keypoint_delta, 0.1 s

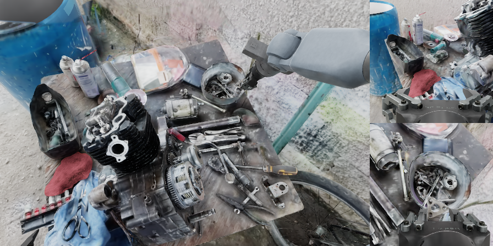R 216 752 592, -14 92 37, 47 -27 84, 41. L -398 666 95, 18 59 79, 98 -2 -20, 103. Camera 901, 0 87 49, 100 0 0

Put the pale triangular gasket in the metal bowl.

R492512531503494519484501492
